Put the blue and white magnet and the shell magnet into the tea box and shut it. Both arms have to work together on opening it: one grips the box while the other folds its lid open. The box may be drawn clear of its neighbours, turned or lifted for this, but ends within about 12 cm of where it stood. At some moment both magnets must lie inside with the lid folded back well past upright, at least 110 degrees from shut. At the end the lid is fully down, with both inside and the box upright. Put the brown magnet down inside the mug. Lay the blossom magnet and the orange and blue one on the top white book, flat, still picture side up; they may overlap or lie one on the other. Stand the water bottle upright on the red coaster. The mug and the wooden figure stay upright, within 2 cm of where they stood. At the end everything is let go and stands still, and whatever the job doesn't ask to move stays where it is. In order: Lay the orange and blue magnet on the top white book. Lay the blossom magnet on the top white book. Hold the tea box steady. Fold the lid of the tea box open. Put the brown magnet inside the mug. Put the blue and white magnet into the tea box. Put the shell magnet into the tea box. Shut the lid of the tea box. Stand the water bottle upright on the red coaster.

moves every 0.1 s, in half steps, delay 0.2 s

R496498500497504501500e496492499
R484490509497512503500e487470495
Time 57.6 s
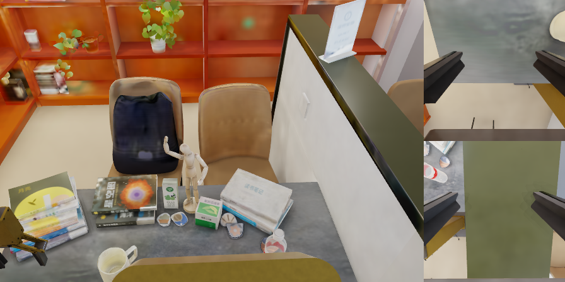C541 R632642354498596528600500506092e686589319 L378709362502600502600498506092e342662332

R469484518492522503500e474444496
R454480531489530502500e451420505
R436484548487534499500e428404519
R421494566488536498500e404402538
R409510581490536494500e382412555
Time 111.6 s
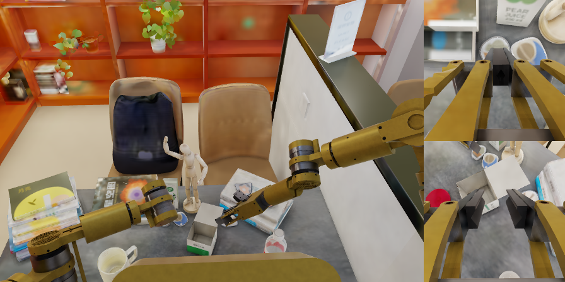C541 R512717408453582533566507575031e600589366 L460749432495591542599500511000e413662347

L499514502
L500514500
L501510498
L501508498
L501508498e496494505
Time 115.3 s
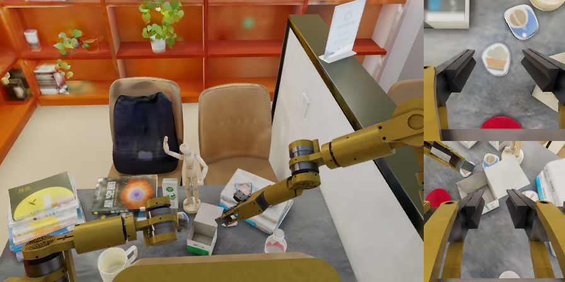C541 R512717408453582533566507575031e600589366 L465746415496591541599500511065e409665346

L498508506494496500500
L500506506494498500500
L498512506490496498500
L497512507490494498500
L500510506490494498500
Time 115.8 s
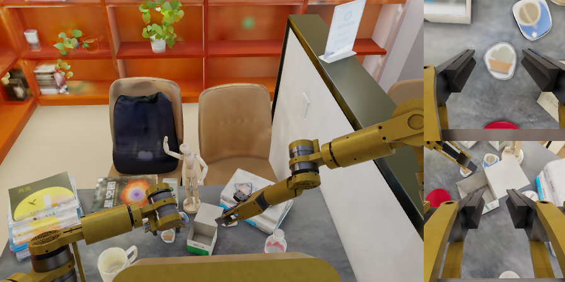C541 R512717408453582533566507575031e600589366 L463750417495595532599500515065e413662347

L500506504494496498500
L503506503
L500510500
L500508500e503492503
L500508500e503490503
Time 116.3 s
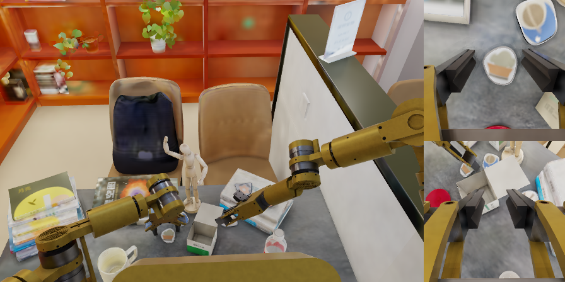C541 R512717408453582533566507575031e600589366 L463753419496596526598499519065e418658347

L495506502
L497504501499500502490
L500500500499500502490
L500498500500500500492
L500500500
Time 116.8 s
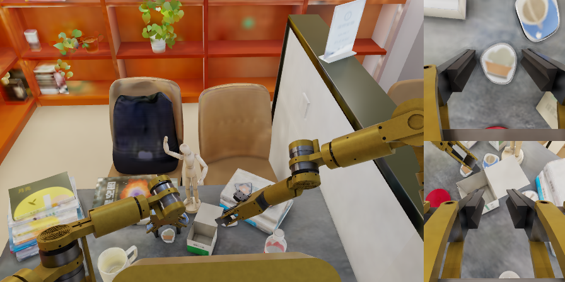C541 R512717408453582533566507575031e600589366 L464754418496597526598500519061e419657347

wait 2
L501502498500500500487
L501502498500500500487
L500502500500500500491
L493500502500498500494
L496496499500500500494
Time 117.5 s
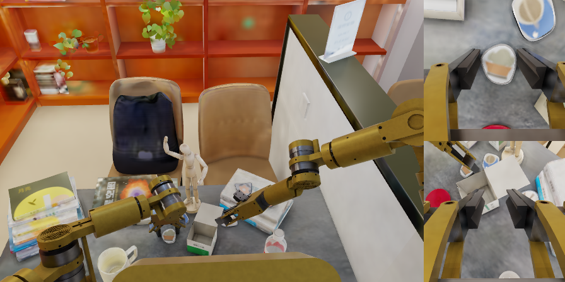C541 R512717408453582533566507575031e600589366 L465753418496596526598500517051e419657347

L500500500500500500494
L500500500500500500490
L494502500500498500504
L496500500
hold
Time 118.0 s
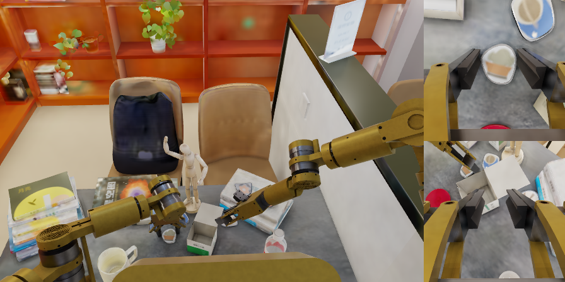C541 R512717408453582533566507575031e600589366 L465753418496596526598499517051e419657348

L495490502
L492478505499498502500
L494486504
L500494504
hold
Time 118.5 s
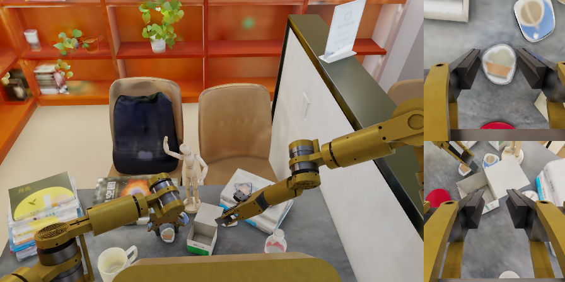C541 R512717408453582533566507575031e600589366 L463751419495596526598500518051e418657348

hold
hold
L502500501500502500500e497500501
L506498502500508496500e485502505
L512498507501516492500e469508507
L516498508502524490500e456510509
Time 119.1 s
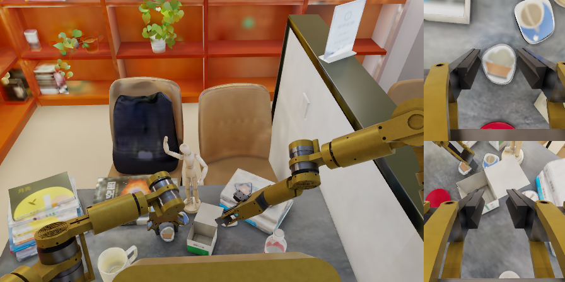C541 R512717408453582533566507575031e600589366 L464751418496597526599499517051e417656349

L518494509504530489500e443512510
L518484509506534485500e427514511
L517476506509538482500e415514508
L516464504514540482500e406514504
L510454497515542482500e404512499
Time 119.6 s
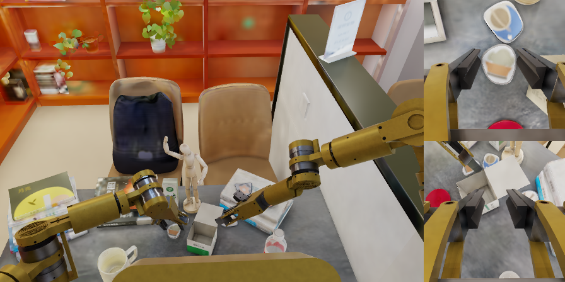C541 R512717408453582533566507575031e600589366 L471747420516595528598488488051e403659351

L508442490520544482500e400510493
L504430484524544482500e395506487
L499422474525542484500e396502481
L494416466527540485500e400498476
L492412458531540486500e402496471
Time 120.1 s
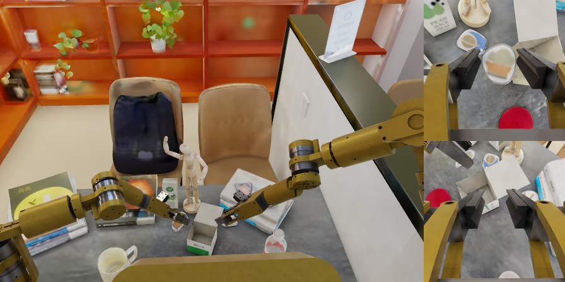C541 R512717408453582533566507575031e600589366 L477731417545583532580478444051e378661349

L486414452530538488500e410492467
L485420445529534492500e419490466
L487426446526528493500e429488468
L489436446524526494500e439488470
L488448454519520495500e451490472
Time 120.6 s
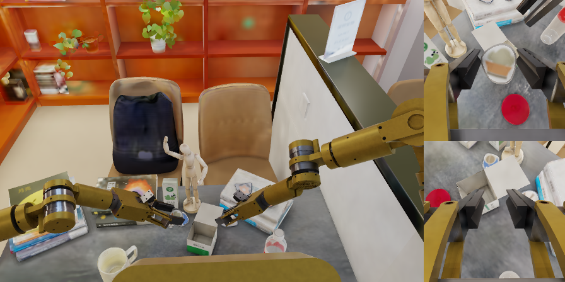C541 R512717408453582533566507575031e600589366 L477707403566567533552491415051e356660342

L490464466514514497500e465492480
L493482478509508499500e481494488
L498494493e491498495
hold
hold
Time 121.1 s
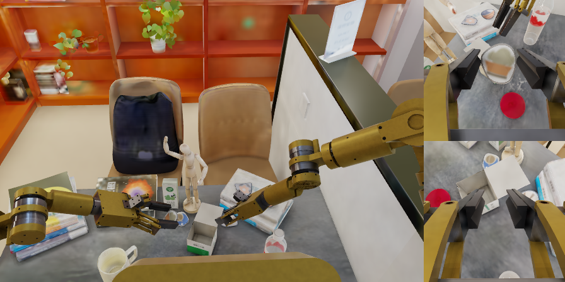C541 R512717408453582533566507575031e600588366 L475696394573560532539502408051e346658337

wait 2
R491498490496502505500e498498499
R466488465485510518500e504500500
R441472443472518534500e516504504
R422452431460524547500e523506507
R420434435454528553500e526506506
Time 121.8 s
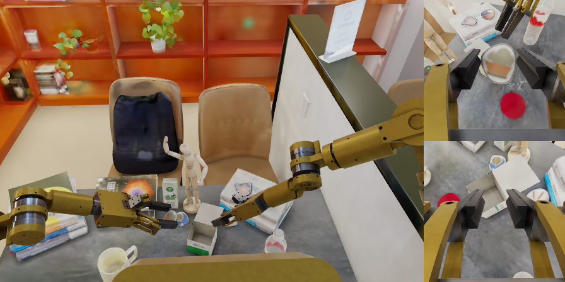C541 R507715403447580529569520569031e601588366 L475696394573560532539502408051e345658337

R429420451454532553500e526506506
R443416469460528547500e517500500
R466432487469522535500e524510505
R482456497481516523500e518508505
R496486500495506507500e506502502
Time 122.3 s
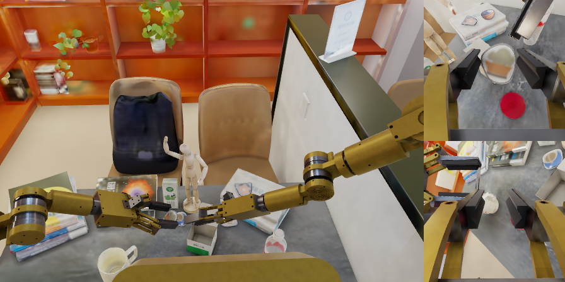C541 R487695390420557520560573533031e606589367 L475696394573560532539502408051e345658337

hold
hold
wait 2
R490506503
R479512505
R476514506e486524508
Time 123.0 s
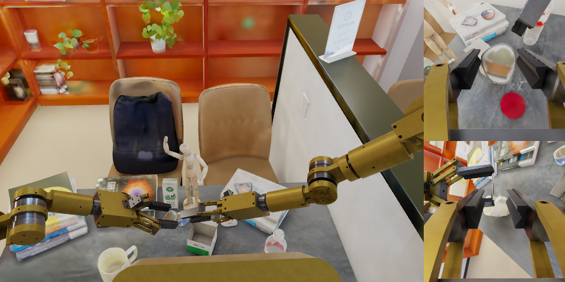C541 R485691390417552521556579526031e608591367 L475696394573560532539502408051e345658337

R480514503e491522507
R481512504497500501493
R480512503497500501493 Le506514496
R481512504500500500495e477508500 Le506516496
R484512502e474502496 L501500496
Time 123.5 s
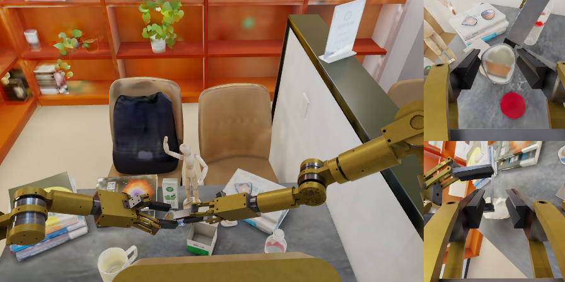C541 R480694392417552521556579525027e605596369 L475696394573560532539502408051e346658337

R487510501
R494506500500500500475
R498502499500500500475
R498500499500500500488
hold
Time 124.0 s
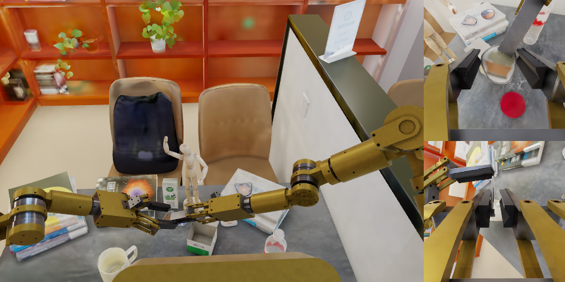C541 R476696392417552521555579525007e602597369 L474697394573560532539502408051e346659337

hold
hold
hold
hold
L500502500500500500514
L500500500500500500510
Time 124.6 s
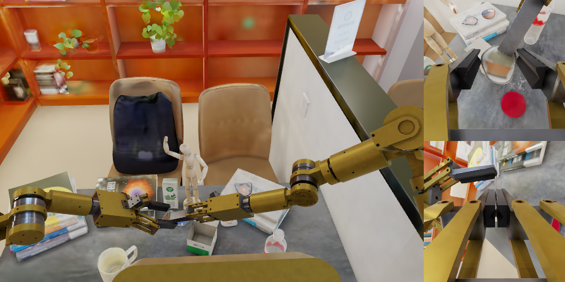C541 R476695392417551521555580525002e602597369 L474696394573560532539502408051e346660336

L501500498500500500506
hold
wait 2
R505496498 L498498499
R510494497
R511494498 L498498499
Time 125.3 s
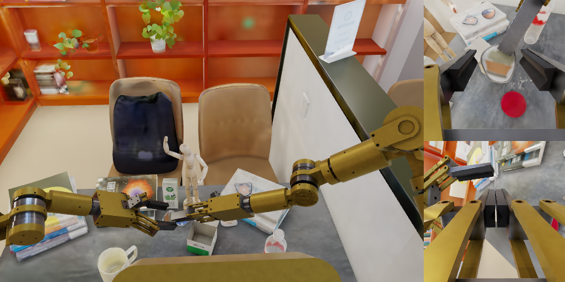C541 R477696392417552521556579525002e602597369 L474697394573560532539502408061e346660336

R511492498 L498498499
R509492499 L496498499e504512495
R508494501 L496496499e506514496
R506496500
R506496500
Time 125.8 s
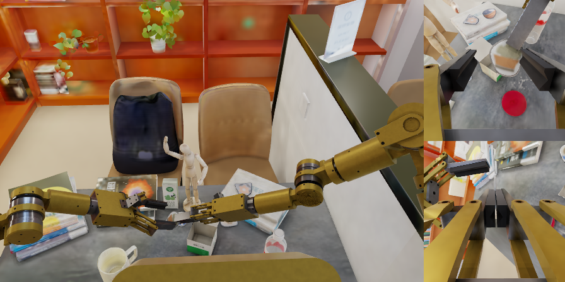C541 R479695391417552520556579525002e603595369 L473696394573560533539502408061e346661336

R507496498 L498500499
R506494500 L498498499
R504496500
R504496500e495490496
R504498500 L498498499e506514496
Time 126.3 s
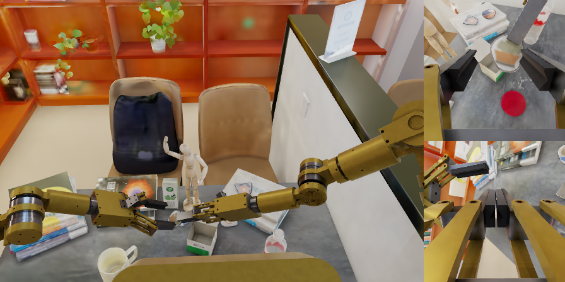C541 R481694391417552520556579525002e605594368 L473696394573560532539502408061e346662335

R504498500 Le507516494
R503498497 L501500496
R503496499
R504496500 L497498501
R504496500
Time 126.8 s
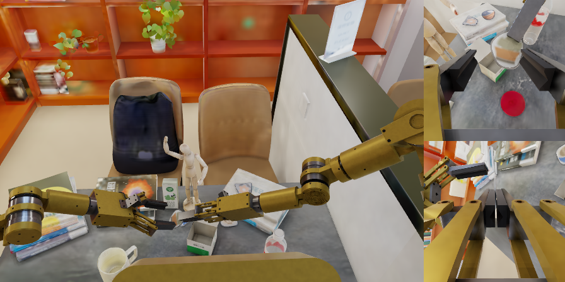C541 R482693391417552521556579525002e605592368 L473695393573560532539502408061e347663335

R504498500 L498498499
R504498500
R504496500 L498500499e506512496
Le508514497
hold
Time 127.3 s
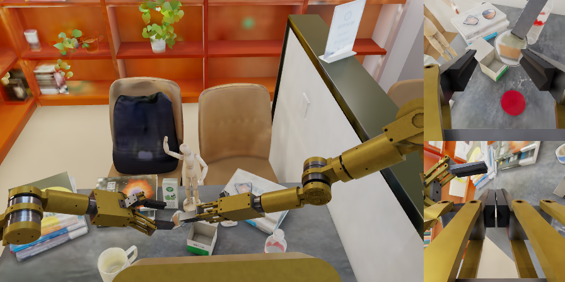C541 R483693390417552520556579525002e605592368 L472695393573560532539502408061e347663335

hold
hold
hold
R499502502504496500498e506506502
R501504509514490497498e503506503
R504506517528486494498e497502501
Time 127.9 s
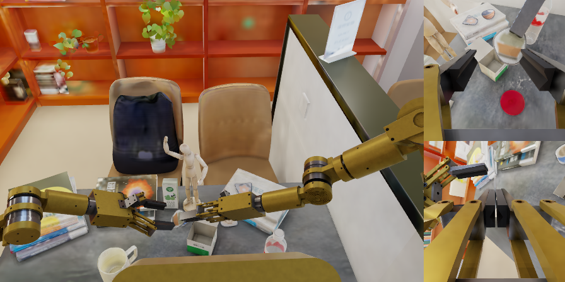C541 R483692390417552520556578527002e606592368 L473695393573560532539502408061e347665334

R507510522542478492498e492502499
R510516523549472489498e489502500
R511518526557466486498e489502500
R512518524560464483498e487502499
R512518524565460482498e485502499
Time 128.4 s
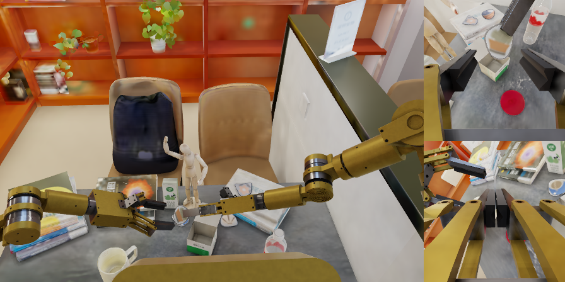C541 R485694396417551522552558563002e605592368 L473695393573560532539502408061e348665334

R514520520564460484498e485504499
R516522519562460483498e485504499
R518526514556462483498e487504499
R515520512551466483498e490502498
R514518508540472485498e490502498
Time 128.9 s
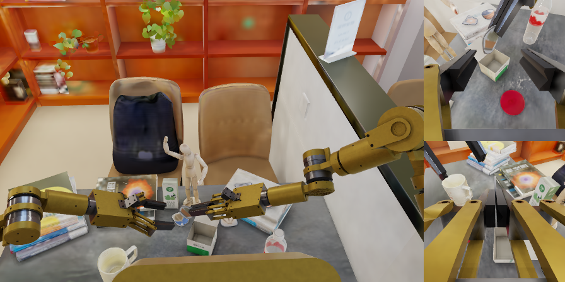C541 R489699401417551521524499597002e602593367 L473695393573560532539502408061e348665334

R510512506530478490498e492502499
R505508504517488496498e496502500
R502506501505496498498e497502501
hold
hold
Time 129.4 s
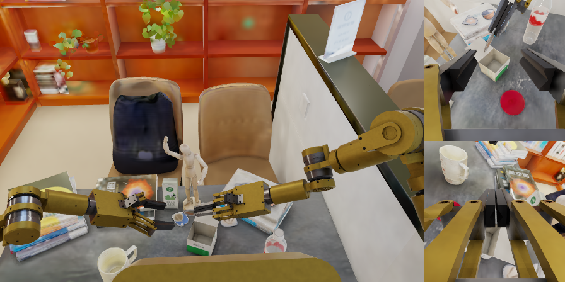C541 R492702403418553519502469595002e600593367 L473695393573560532539502408061e348665334

hold
hold
L498508506488494498500e505498504
L494530515460480493500e514494514
L493542523434466487500e526490527
L498532521424460486500e531486531
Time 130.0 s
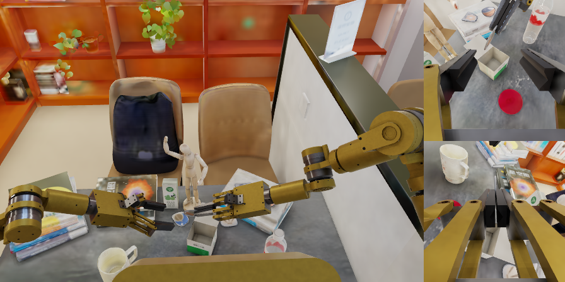C541 R492703403418554519502469595002e600593367 L472698394572562530543493410061e348664335

L506514513430464486500e531484531
L510498508455478489500e520488521
L507494505485492494500e508496507
L503496503
hold
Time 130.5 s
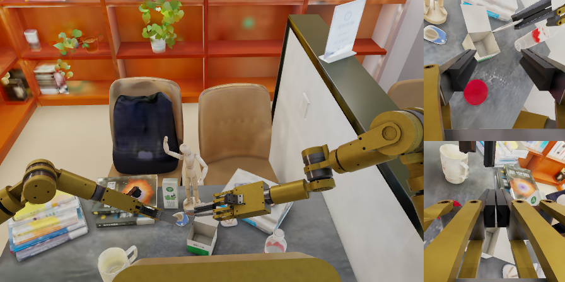C541 R492703403418554519502469595002e600593367 L472703397573566514561445443061e354662341

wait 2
L499504502493496497500e502500501
L499510502475486492500e506506500
L499516502454474486500e510514497
L504518501435464479500e515520495
L506516500420456473500e516526493
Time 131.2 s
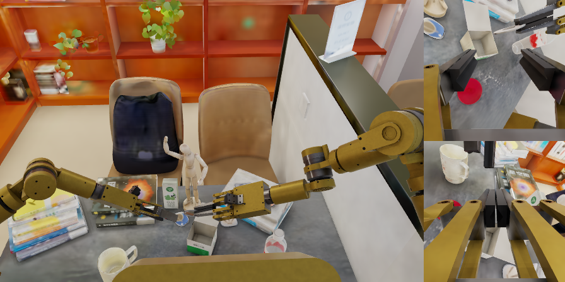C541 R492703403418554519502469595002e600593367 L472704397575565511562435456061e355663341

L508512501409452469500e517528489
L510506506403452467500e521530491
L510498513402454464500e521530489
L506492517405458463500e520530488
L500490522413464464500e520528488
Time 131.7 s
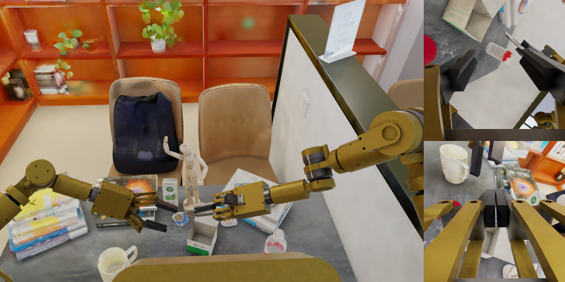C541 R492703403418554519502469595002e600593367 L474706399589545499540421546061e359669339

L500490523426470469500e515524489
L497494520445478477500e512518492
L495500513469488486500e507510494
L498502506490496494500e504504500
hold
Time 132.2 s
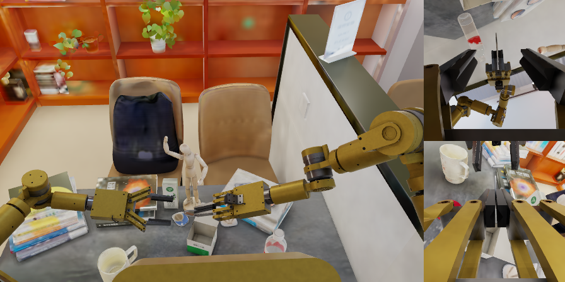C541 R492703403418554519502469595002e600593367 L474703404598518504502467594061e363675336

hold
hold
hold
L513500499500500500469
L525500497500500500469
L528500494500500500480
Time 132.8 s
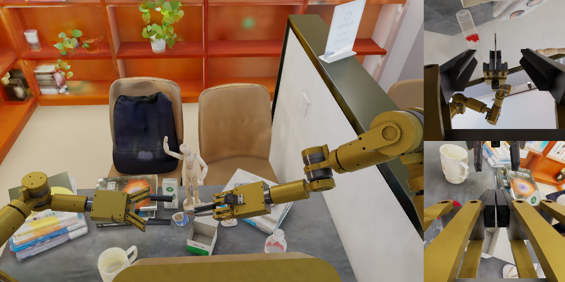C541 R492703403418554519502469595002e600593367 L474703405598517505501468595056e364675336

L528502494
L526502493
L515500495
L513502499500502500495
L517504500500500500495
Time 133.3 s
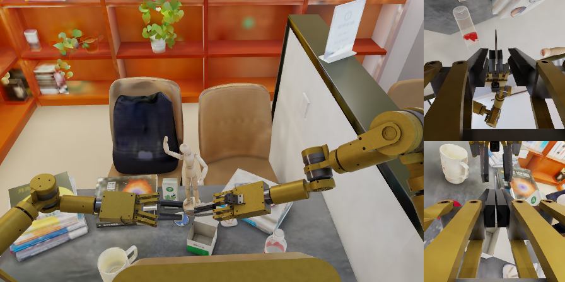C541 R492703403418554519502469595002e600593367 L481703404598517505501468595028e367677336

L521502502
L517502500
L515502499
L513502499
L507502498500500500476
